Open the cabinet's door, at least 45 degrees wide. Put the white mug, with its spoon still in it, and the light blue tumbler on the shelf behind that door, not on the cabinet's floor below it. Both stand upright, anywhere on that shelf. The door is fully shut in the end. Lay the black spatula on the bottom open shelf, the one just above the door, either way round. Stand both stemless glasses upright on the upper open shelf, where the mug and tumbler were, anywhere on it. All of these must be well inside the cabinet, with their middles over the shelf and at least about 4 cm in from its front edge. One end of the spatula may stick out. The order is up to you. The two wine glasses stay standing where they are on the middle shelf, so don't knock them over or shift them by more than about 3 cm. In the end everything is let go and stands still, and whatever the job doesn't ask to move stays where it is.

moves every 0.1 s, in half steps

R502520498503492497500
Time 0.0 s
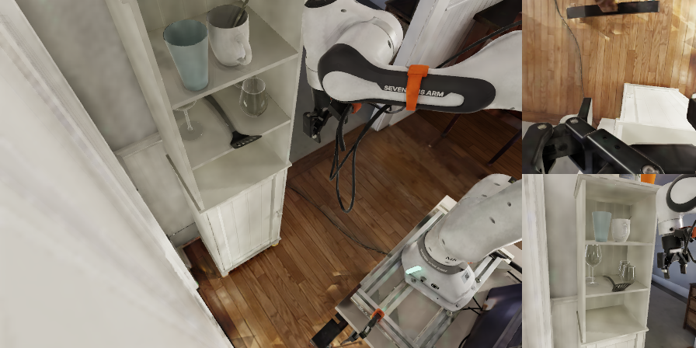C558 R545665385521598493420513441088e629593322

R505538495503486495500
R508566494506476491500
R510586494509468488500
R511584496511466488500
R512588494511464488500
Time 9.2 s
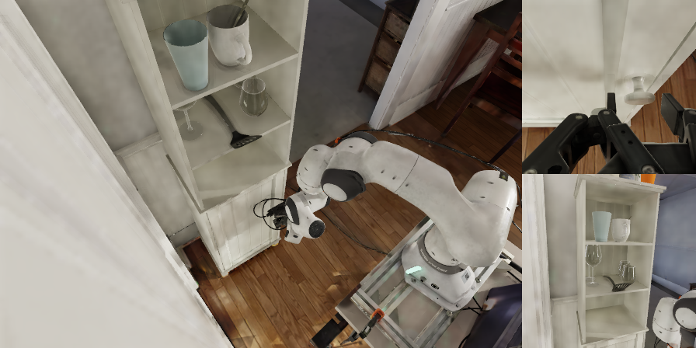C558 R522850415467579552585501552047e562688376

R493534523
R498522516
R503512513
R506506510
R506504510
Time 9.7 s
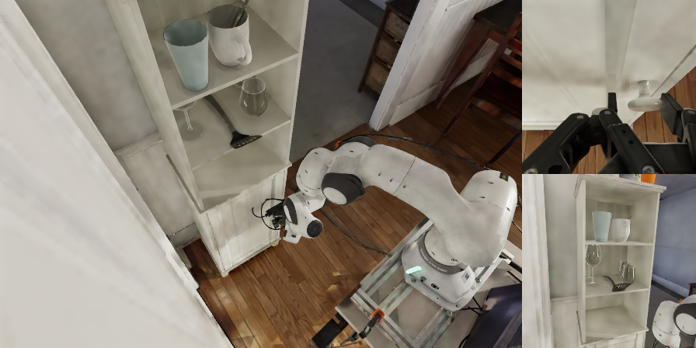C558 R520854417467579552585502552046e563692376

R508502508
R506502508499502496460
R505502503498500498460
R500502500500500500460e500502500
R504502501500500500467e498502498
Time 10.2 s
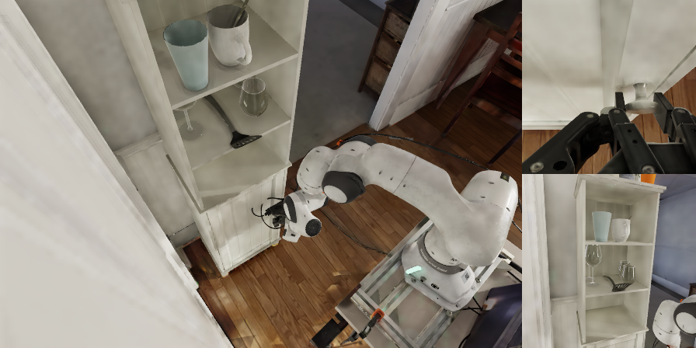C558 R521854418468579552586500552033e564693377

R504502501500500500467
R504502501500500500467
R504502501
R504502501
R504502501
R504502501
R513502480500508500490
R524502460500516500490
R534502432500524500490
R543502409502530500490
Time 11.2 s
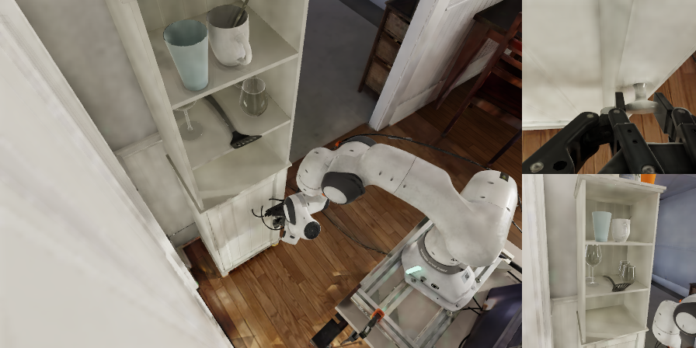C558 R522854415472580554589500546033e563692376

R545502402502530500490
R542502391502530500490
R539502386500530502490
R534502387500528502490
R529502384500526502490
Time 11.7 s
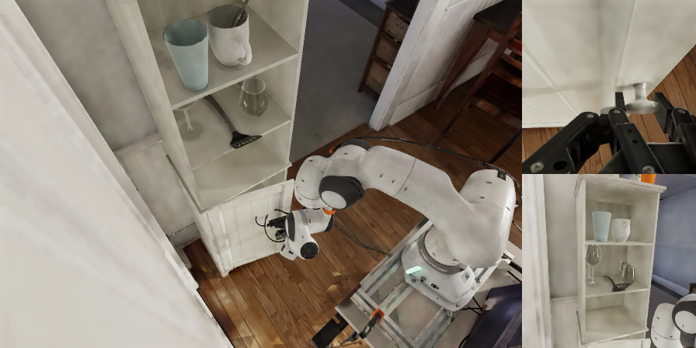C558 R528854400484579559596499527033e559689371

R524502378500524502490
R521502382500522502490
R514502378500522502490
R510502377500522502490
R506502384502520502490
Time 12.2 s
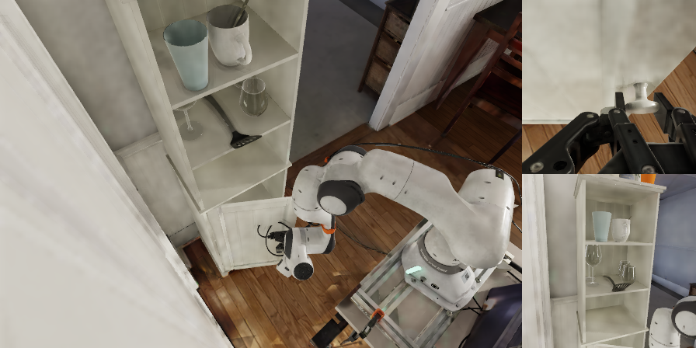C558 R531854382495580560600499509033e556689365

R498502385502518502490e477510441
R494502384502518502490e476512435
R490502391504516501490
R484502392504516501490
R480502391506516501490
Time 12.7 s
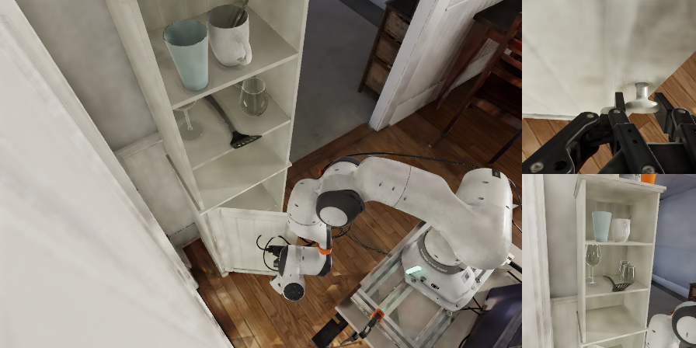C558 R530854365505580559600500492033e553691358

R479502397504514501490
R470502397504514501490
R467502396504514501490e485524423
R464502399506512499490e486524419
R462502407506508499490
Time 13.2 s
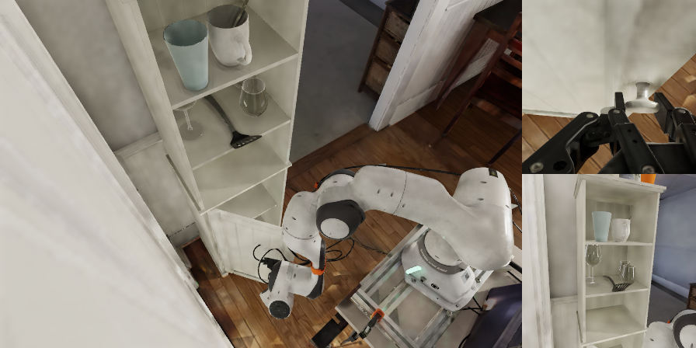C558 R525853349514581557597500477034e552694350

R462502415506504499490
R467502431504502499490
R472502444504502499490e495518439
R477502456e495514441
R481502465505498497490
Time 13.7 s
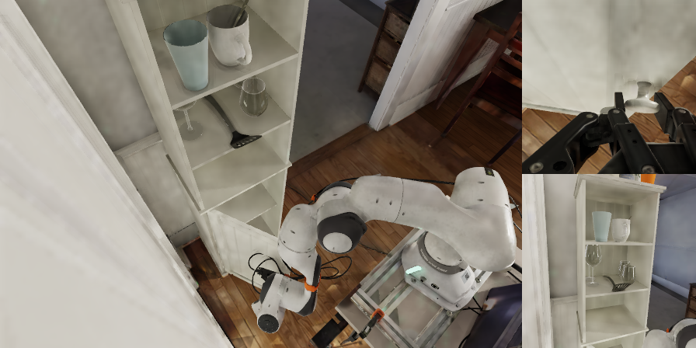C558 R520853339519581556595500468034e551697342

R482502469505494497490
R486502472505492497490
R485502474507492497490
R485502474507492497490e498508446
R485502474507492497490e498508444
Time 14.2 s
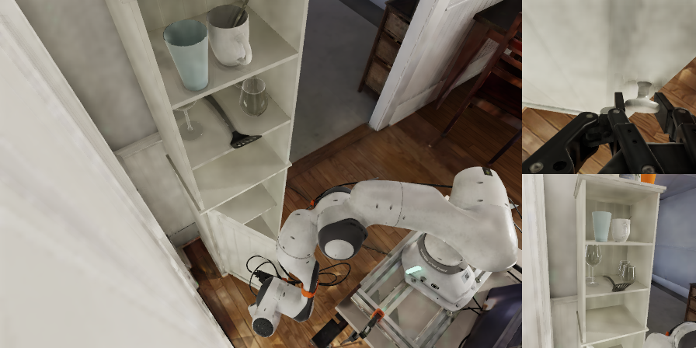C558 R518853335521580556594500465034e551698339

R488502479505490497490
R491502484504488499490
R495502487504488499490
R496502489502488498490
R496502489502488498490
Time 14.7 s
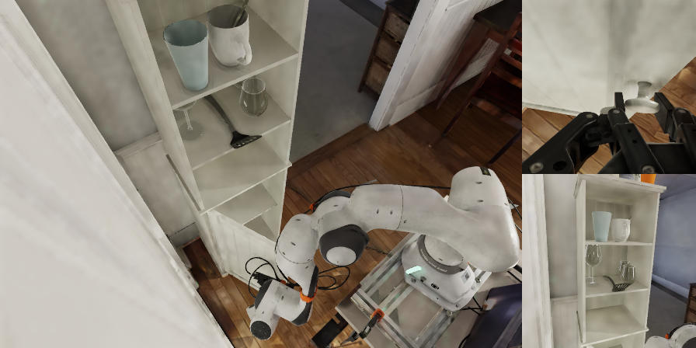C558 R517853334521580556593500464034e550698336

R496502489502488498490
R496502489502490498490
R496502491502490500490
R496502491502490500490
R498502491502492500490
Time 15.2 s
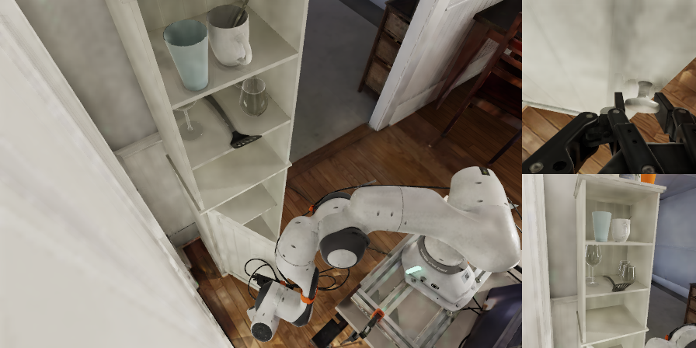C558 R517853334520579557594500467034e550698334

R498502491502494500490
R497502493
R499502494
R499502494
R499502494
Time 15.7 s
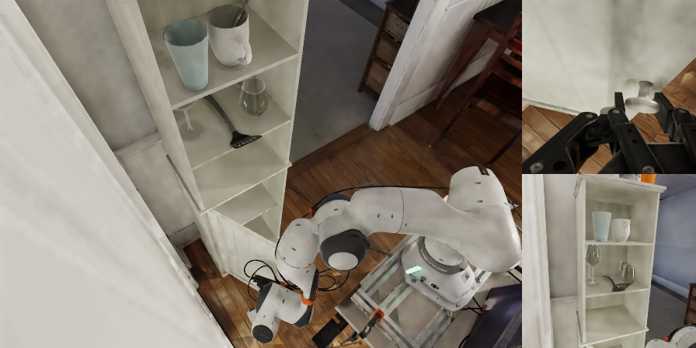C558 R517853333519579558595500469034e550699333

R501502496
hold
hold
R504502501
R504502501
R504502501498502500521
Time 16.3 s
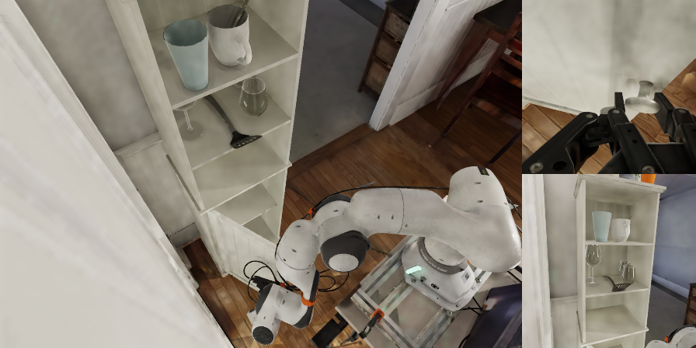C558 R516853333519579559595500470034e550699333

R504502501498502500521
R504502501498502500521
R505498507502502500515
R501494513504504501506
R499492512
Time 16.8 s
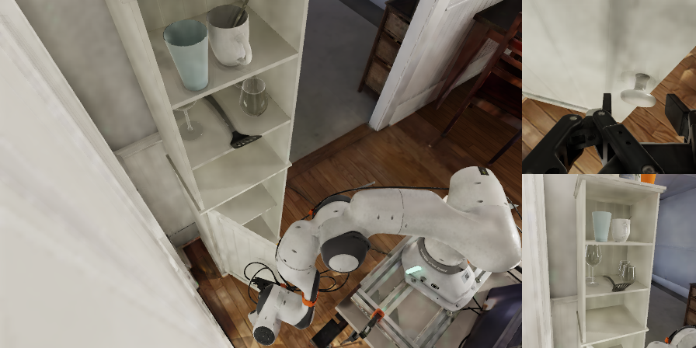C558 R517855331518580557596499471055e550699333

R499492512
R502492511
R504492509
R503494507
R502494502
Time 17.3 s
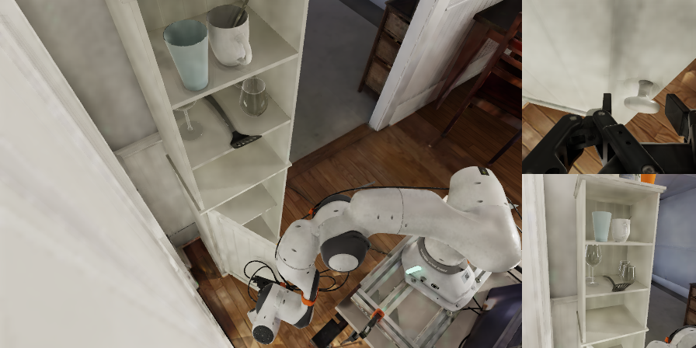C558 R517854333519579558595500469055e550699333

R502496500
R497474493
R494450488
R492408482
R491370477
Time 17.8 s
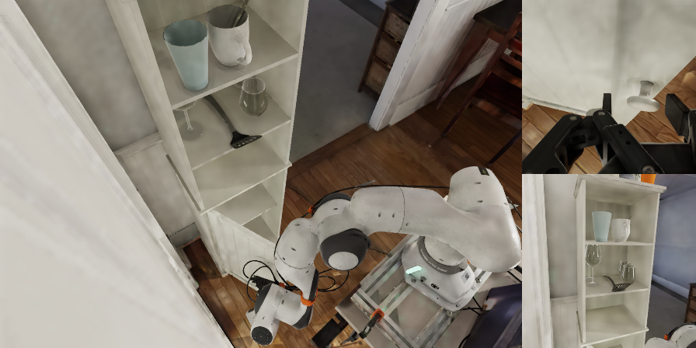C558 R515850332518579559595501469055e549694333

R497342479500498498500e475346509
R504324482501496496500e482330508
R515316487503496495500
R522360493503498495500
R527362492
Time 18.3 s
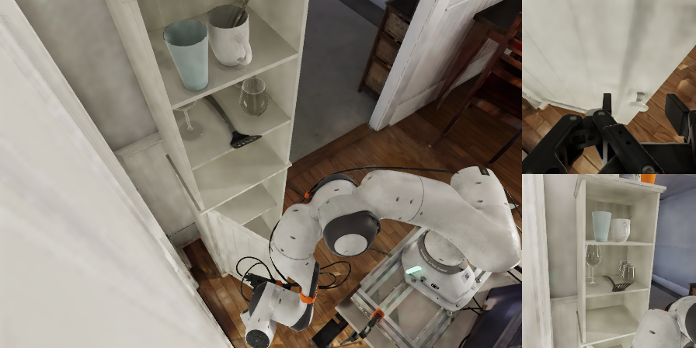C558 R511824329517578560596502471055e547672334

R527362492501498494500
R525348489
R519334488501498496500
R517324489503498497500
R516320491503496495500
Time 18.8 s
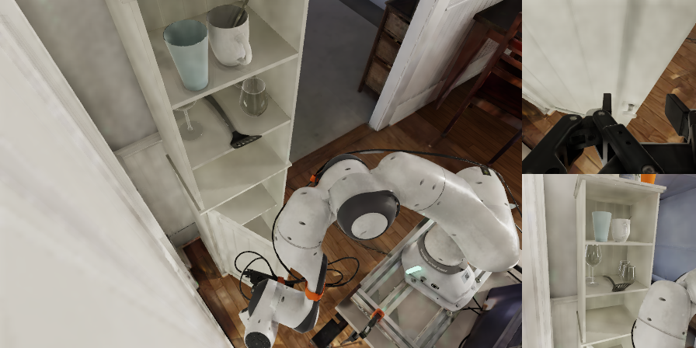C558 R511799326517576562596502471055e550652336

R518322494501494494500
R520324501501490494500
R522326511503486495500
R525328524503482495500
R529330533505478495500
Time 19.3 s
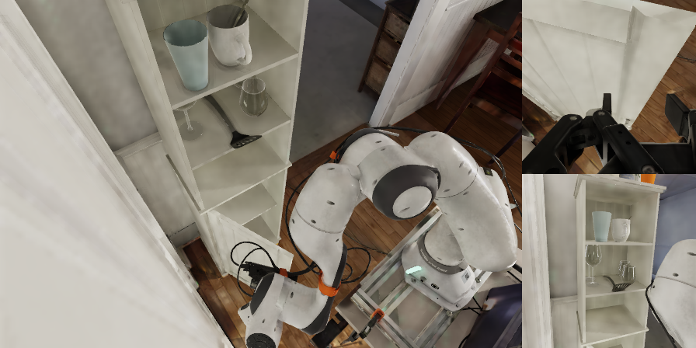C558 R511770327514574566597503477055e560630336

R532334548507472495500
R536336558507468495500
R539342571509464496500
R542346577509460498500
R543350582508456500500
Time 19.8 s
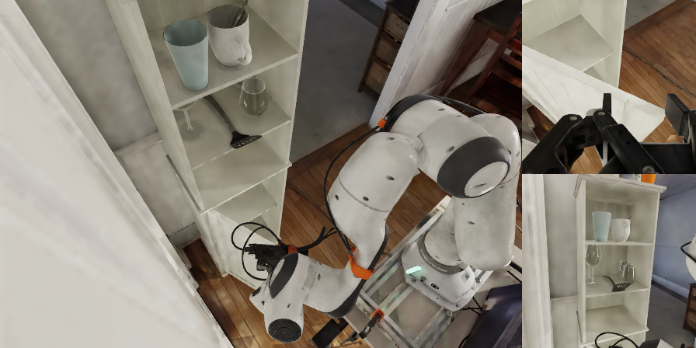C558 R514743338502569572600502495055e580609336

R540352583508454500500
R539350587510452502500
R538348587512450503500
R534346586514452503500
R532344585514452503500
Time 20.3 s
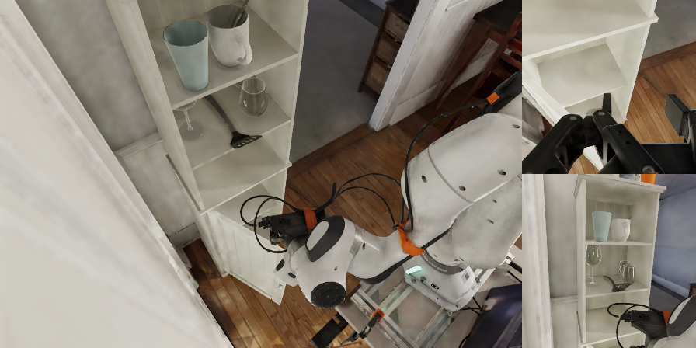C558 R519719353484565574598501520055e612595326

R524342582513454505500
R519342578511456505500
R510342572511460507500
R502344564511462507500
R491346555511466507500
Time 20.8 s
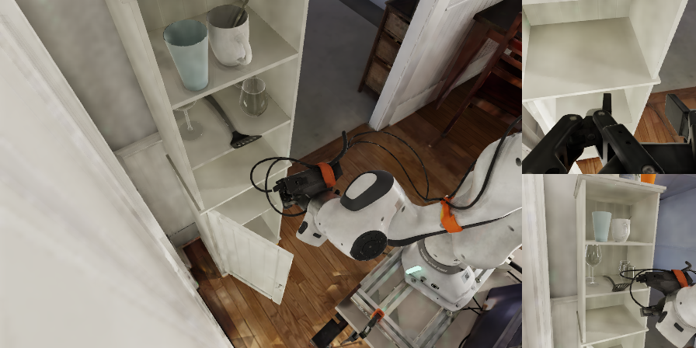C558 R521693370468559574592501540055e642595315

R484348550511468505500
R475350546509472504500
R465352543509476504500
R453350543507478506500
R444350540507482506500
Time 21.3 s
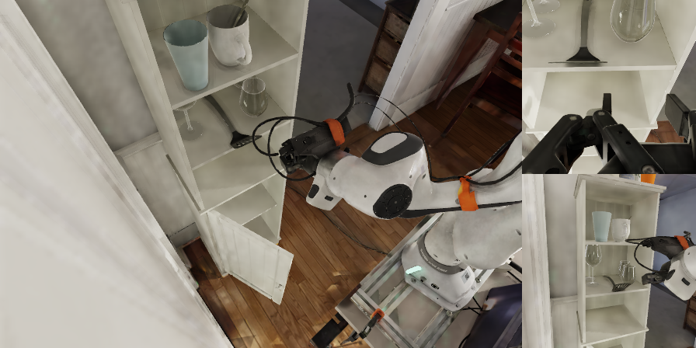C558 R518667381458553574587500550055e655599313

R435352541507484506500
R429354539505486503500
R427356539505488503495
R423360540503488503495
R420364543503490503500
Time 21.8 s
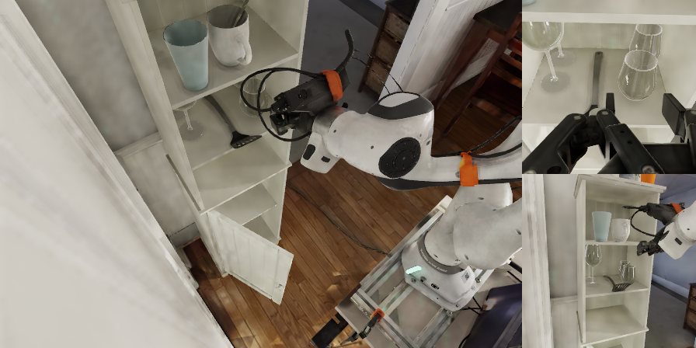C558 R510640390452546575584501554050e655598316

R420366545502490500500
R422370546502490500500
R422374544502492500500
R433400534502492500500
R443426526500494498500
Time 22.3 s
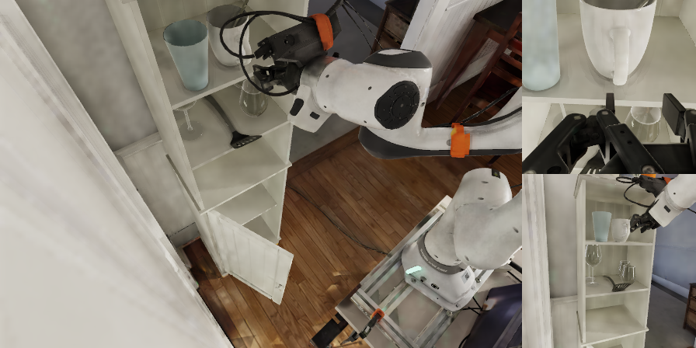C558 R501617398448541575583501556050e648595321

R456458512498494498500
R466478505497496497500
R476488499497496497500
R480492497
R482492496
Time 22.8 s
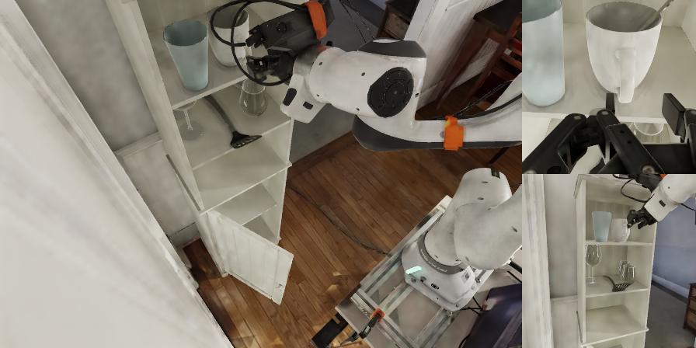C558 R498614399448541575582501557050e645594323

R482492496
R484492496
R488496499
R494498501
hold
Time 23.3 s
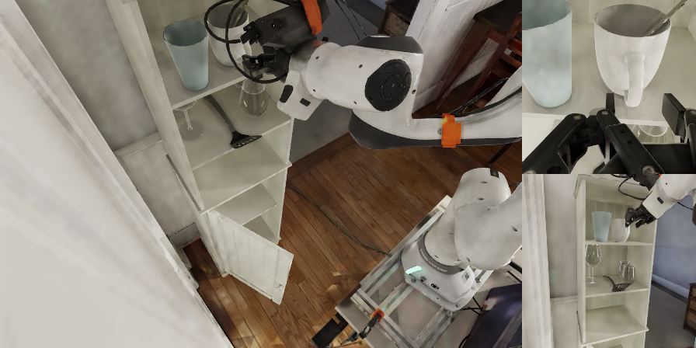C558 R496613399447543573581500558050e644594324

hold
hold
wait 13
R502504500
R502504500
R495516513
